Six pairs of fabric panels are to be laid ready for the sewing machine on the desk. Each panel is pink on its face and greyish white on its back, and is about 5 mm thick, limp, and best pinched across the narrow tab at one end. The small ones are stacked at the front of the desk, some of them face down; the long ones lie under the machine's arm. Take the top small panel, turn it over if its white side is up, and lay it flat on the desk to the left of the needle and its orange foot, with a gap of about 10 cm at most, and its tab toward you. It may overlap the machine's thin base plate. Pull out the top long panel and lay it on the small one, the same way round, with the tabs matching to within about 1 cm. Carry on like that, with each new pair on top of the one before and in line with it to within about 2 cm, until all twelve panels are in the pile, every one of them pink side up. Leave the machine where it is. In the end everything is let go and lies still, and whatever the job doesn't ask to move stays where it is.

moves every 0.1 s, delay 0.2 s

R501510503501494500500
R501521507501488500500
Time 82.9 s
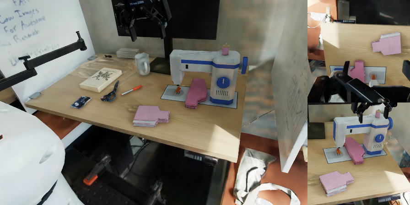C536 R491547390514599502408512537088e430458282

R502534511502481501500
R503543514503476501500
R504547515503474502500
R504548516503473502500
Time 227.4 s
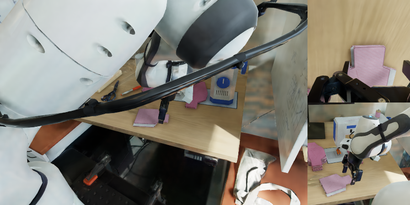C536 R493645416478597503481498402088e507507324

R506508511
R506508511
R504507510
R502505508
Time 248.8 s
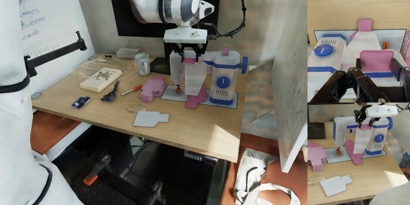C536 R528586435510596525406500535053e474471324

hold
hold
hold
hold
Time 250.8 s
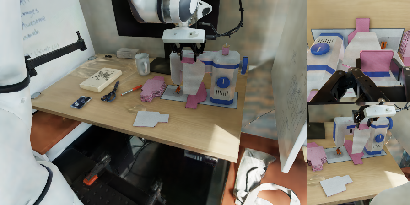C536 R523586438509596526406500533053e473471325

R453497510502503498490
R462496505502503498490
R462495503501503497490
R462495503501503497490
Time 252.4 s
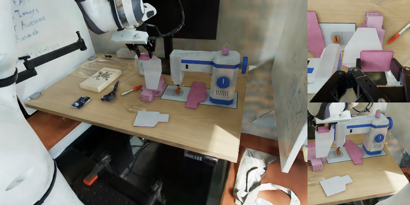C536 R479585456511594532405500532053e461470333

R504504547506502497490
R504505540505502498490
R507506543506502498490
R511505545506502498490
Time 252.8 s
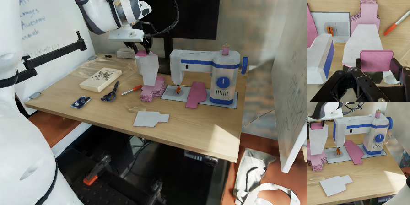C536 R477585466513592536405501532053e461474339

R516504549507502498490
R513504542506502499490
R513506544506502499490
R514507546506502498490
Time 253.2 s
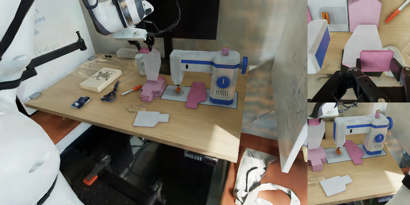C536 R481586478514590540405500533053e463480346

R515508551507502497490
R512507543506502498490
R512510544506502498490
R514512546506502498490
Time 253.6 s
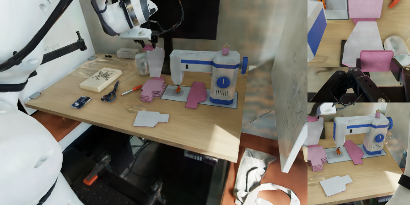C536 R484587487516589544406500533053e465487351

R516514550506501497490
R512511540505501498490
R502515515501501499490
R494517490498500500490
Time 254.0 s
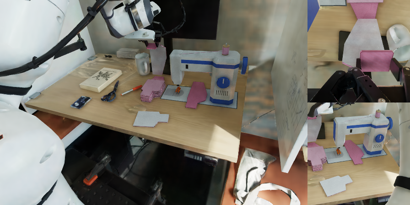C536 R488590498517586547406499534053e466495358

R491514478496500500490
R488515468495500500490
R486516460494500501490
R485516455494501501490
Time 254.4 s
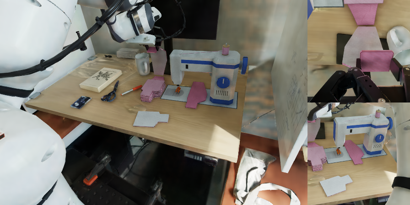C536 R487597498515588545406499534053e467499360

R485518452493501501490
R485521451493502502490
R486521453493502502490
R486524455494503502490
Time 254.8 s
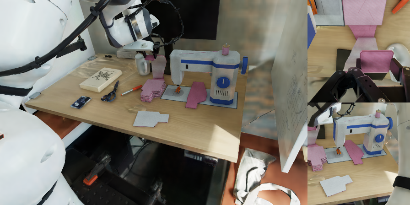C536 R483605488513591539405500532053e467496358

R487526457494503502490
R487527460495503502490
R488529463496502502490
R489531466496502502490
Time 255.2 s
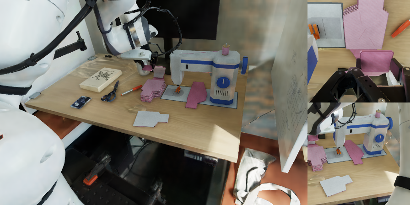C536 R479614477511594531405500532053e467494357

R489531469497502501490
R490531475498502501490
R490529480
R491526484
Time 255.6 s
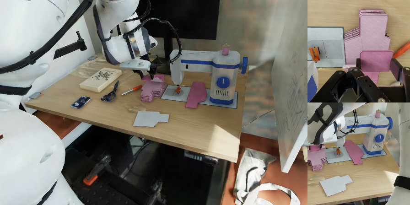C536 R477624468509596527405500532053e467495358

R492521488500502500490
R494513491
R495510494
R496508495
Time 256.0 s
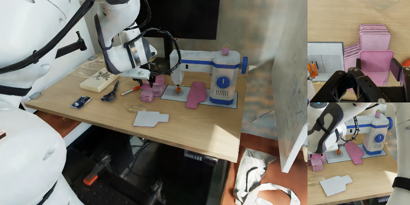C536 R476632465509596525405500533053e467497359

R496509495
R495510494
R495510494
R494510494
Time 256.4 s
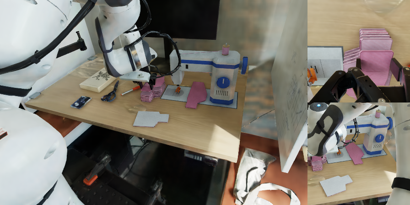C536 R476634464509596525405500533053e466499360

R495508494
R495505495
R496502496
R496501497
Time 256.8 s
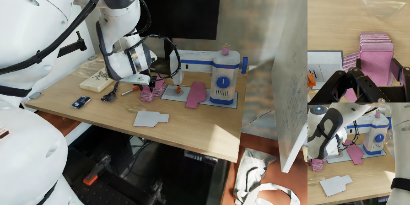C536 R475637463509596525405500533053e466500361

R496500497
R496500497
R497499497
R499498498
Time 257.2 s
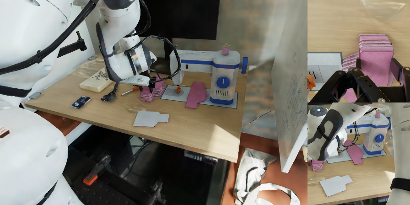C536 R474637463509596526406500533053e466500361

R499498497
R500498497
R500498498
R500498498
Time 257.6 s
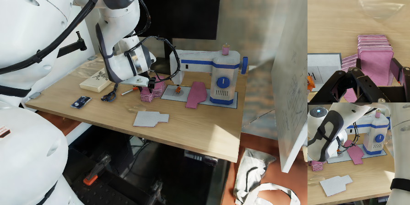C536 R474637463509596526406500534053e466500361

hold
hold
hold
hold
